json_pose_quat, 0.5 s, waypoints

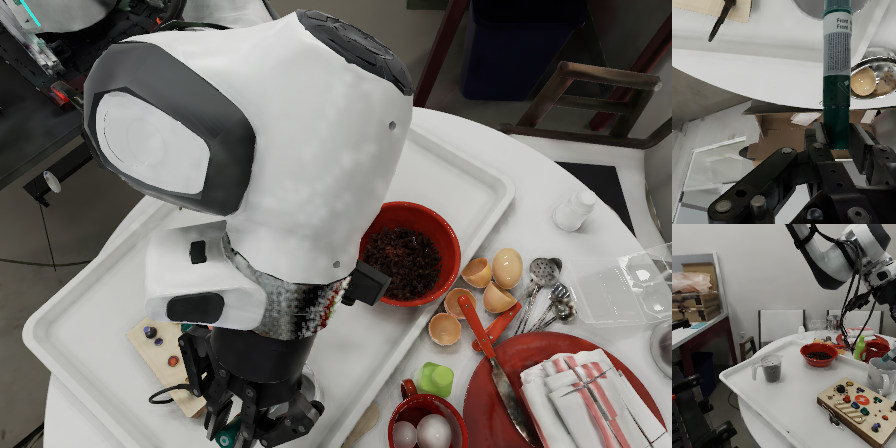R 696 -271 218, 9 -58 -81, 99 15 0, 19. Camera 782 -222 659, -31 34 -89, 75 66 -1
{"arm": {"position": [0.696, -0.271, 0.218], "rotation": [0.234, 0.622, 0.720, -0.199], "gripper": 0.019}}

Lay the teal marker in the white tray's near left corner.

{"arm": {"position": [0.619, -0.137, 0.247], "rotation": [0.122, 0.407, 0.887, -0.182], "gripper": 0.000}}
